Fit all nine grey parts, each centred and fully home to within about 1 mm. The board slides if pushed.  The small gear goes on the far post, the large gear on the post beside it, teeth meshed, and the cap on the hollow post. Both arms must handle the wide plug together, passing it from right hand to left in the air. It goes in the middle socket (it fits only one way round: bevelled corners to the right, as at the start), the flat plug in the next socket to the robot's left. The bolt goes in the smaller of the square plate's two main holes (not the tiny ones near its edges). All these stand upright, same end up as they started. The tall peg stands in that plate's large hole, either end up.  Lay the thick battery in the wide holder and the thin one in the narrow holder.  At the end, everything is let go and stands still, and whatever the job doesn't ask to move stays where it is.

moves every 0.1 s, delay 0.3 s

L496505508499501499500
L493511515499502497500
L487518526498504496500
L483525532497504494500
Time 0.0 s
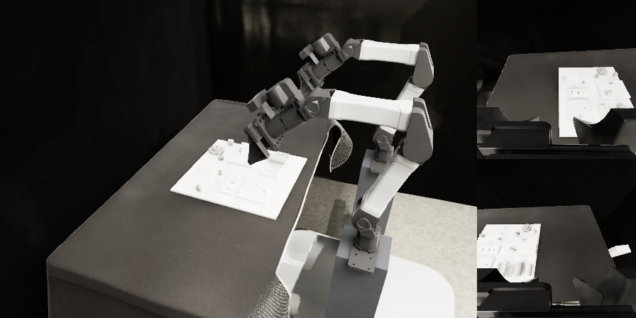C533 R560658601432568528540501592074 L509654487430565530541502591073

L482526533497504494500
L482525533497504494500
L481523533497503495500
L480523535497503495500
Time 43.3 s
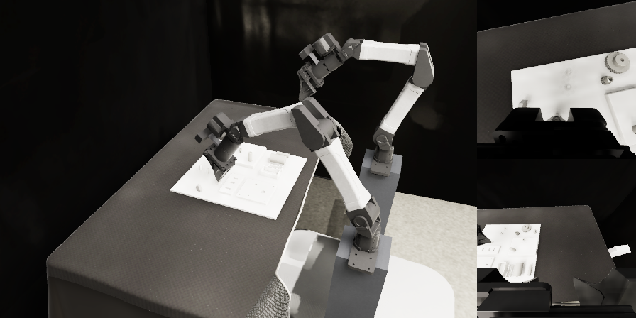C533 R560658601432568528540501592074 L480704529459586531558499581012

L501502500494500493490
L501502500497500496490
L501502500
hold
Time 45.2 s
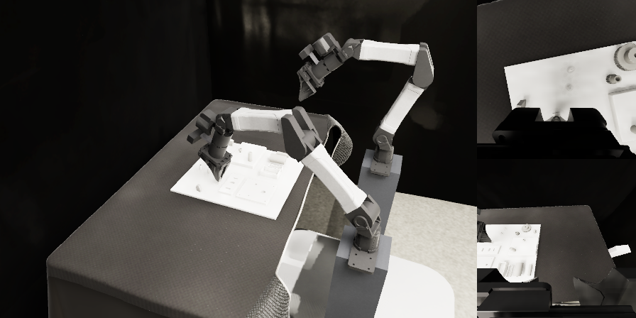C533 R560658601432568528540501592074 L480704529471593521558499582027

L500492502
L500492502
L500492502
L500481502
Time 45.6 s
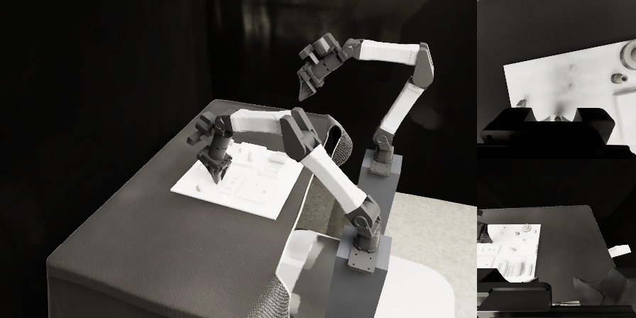C533 R560658601432568528540501592074 L480706528472594520557500582024

L500470502502500503500
L501460502503500503500
L501452502503500504500
L501451506503500504500
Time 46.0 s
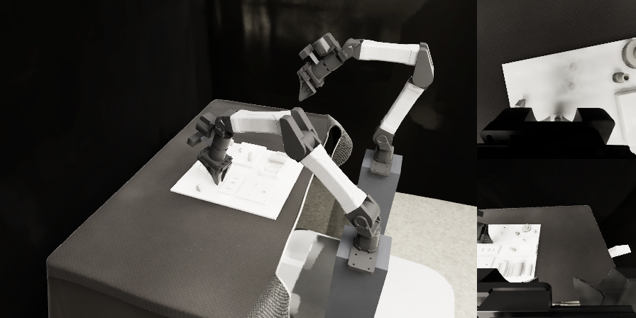C533 R560658601432568528540501592074 L481706528472594520557500582024

L502456509503500503500
L505467511502501502540
L508482512501501501540
L511496515502503501537
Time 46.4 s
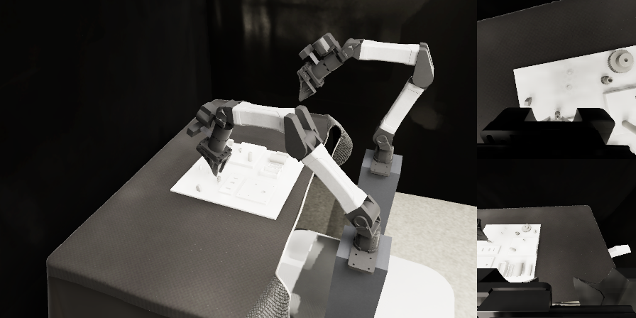C533 R560658601432568528540501592074 L479695529468592523557500582024

L510501518505504503515
L506499529508505508500
L498488542513506514500
L491479547515506516500
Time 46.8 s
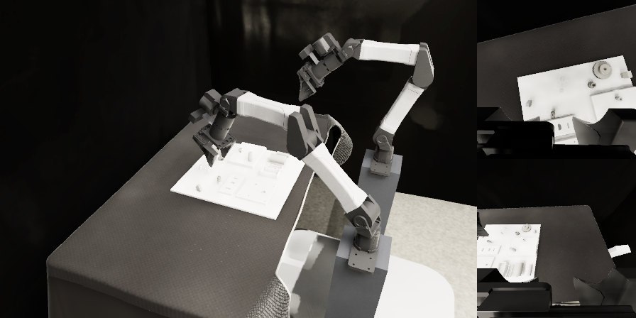C533 R560658601432568528540501592074 L480689533465590526559500581071

L490477552516507517500
L491480553516506517500
L493484546514505515500
L494486548514506514500
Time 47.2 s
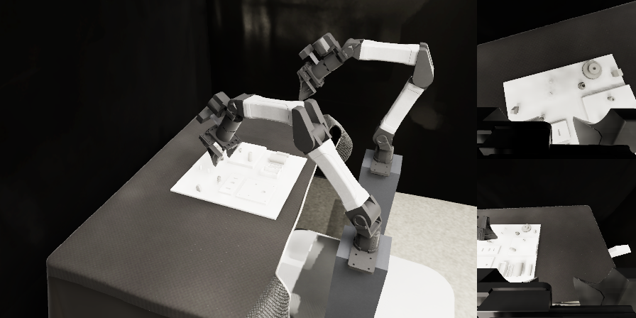C533 R560658601432568528540501592074 L482691544460584536565499576073

L494484550515506515500
L493483546514505514500
L494489544515506515500
L495492542515507516500
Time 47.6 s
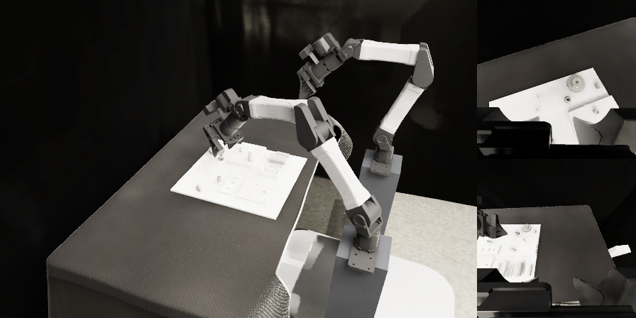C533 R560658601432568528540501592074 L482690558452574548570499571073

L495499536512506513500
L495497533510505511500
L493497529508504509500
L494509522505503506500
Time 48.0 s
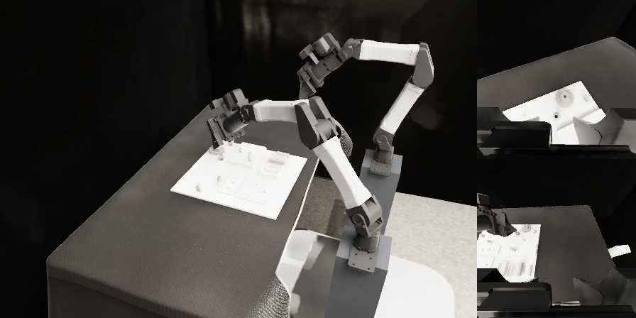C533 R560658601432568528540501592074 L482692569448563558574499567073

L496521516502502502500
L498524510
L499524507
L500520506
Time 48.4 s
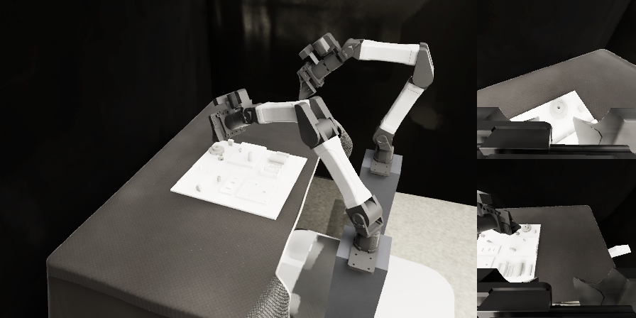C533 R560658601432568528540501592074 L480688576444553564575500566073

L500519505
L501523505
L502527503
L503530503497501499500
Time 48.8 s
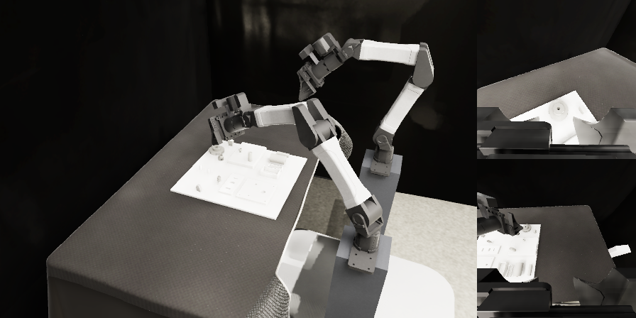C533 R560658601432568528540501592074 L480690577444552565576500566073

L503528502497501498500
L503524502497501498500
L502520502
L502518502
